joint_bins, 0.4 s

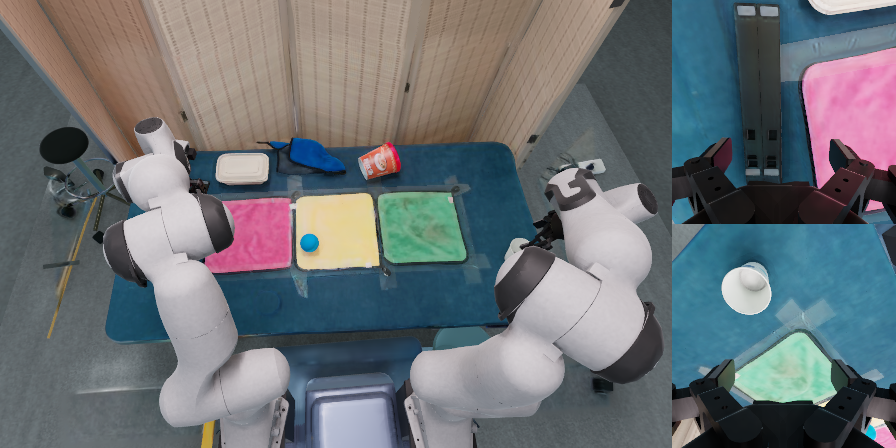R joints -9 -3 -33 -135 27 128 23, 405 -520 222, 23 31 -92, -79 61 0, 85. L joints 15 29 7 -103 -4 133 -12, 606 499 134, 1 1 -100, -15 -99 -1, 85. Camera -138 36 1228, 50 -1 -86, -1 -100 0

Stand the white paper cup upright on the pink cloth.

128 128 128 128 128 128 128 255 127 132 129 133 129 126 124 255
